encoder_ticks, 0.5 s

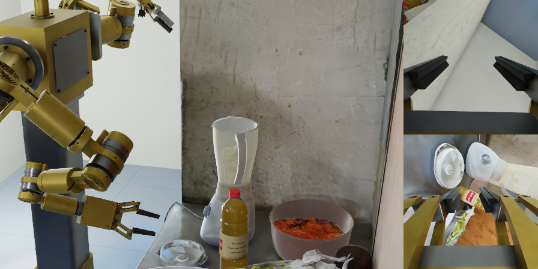R joints -45 92 -51 -107 -25 112 11, 328 -147 159, 78 50 -39, 12 49 86, 40. L joints 13 -67 -69 -115 41 -86 -31, 196 549 608, 76 -1 -65, -31 87 -38, 91. Camera 857 -1698 1060, -22 91 -35, 97 24 0
1534,3099,1463,836,1764,3327,2172,40,2197,1285,1263,742,2513,1070,1694,91

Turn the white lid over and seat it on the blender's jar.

1473,3086,1532,1001,1769,3144,2339,41,2198,1286,1264,745,2515,1070,1696,91
